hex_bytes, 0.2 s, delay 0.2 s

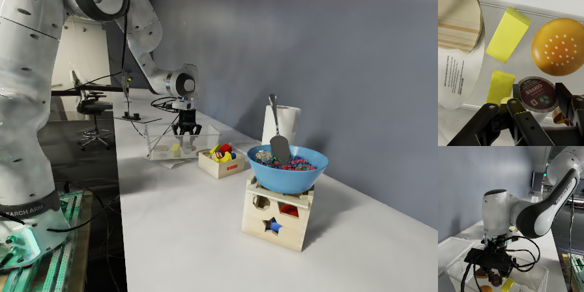R -135 320 945, -3 100 -2, 89 3 46, 43. Camera 367, 2 32 95, 100 -6 0

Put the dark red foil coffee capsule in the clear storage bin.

7FD8037757FC80580C377
